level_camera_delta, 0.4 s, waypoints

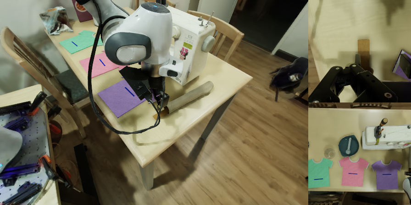R 8 474 379, 1 100 -2, -55 2 84, 65. Camera 552, 1 78 62, 100 -1 0

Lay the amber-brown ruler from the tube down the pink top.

R521543486501498501501
